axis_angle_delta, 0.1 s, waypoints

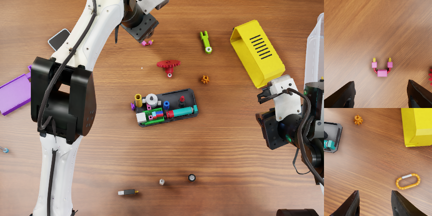R 249 -208 148, 53 24 -81, 36 -93 -4, 31. L 510 68 80, 24 -23 -94, -72 -70 -2, 50. Camera 19 35 906, 31 -2 -95, -1 -100 1

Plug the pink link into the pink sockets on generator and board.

right position: -1.2 0.0 -0.5; rotation: 0.06 -0.15 0.99 10.8; gripper: 3.1
left position: -0.4 0.2 -2.2; rotation: 0.62 0.78 0.11 3.2; gripper: 5.1
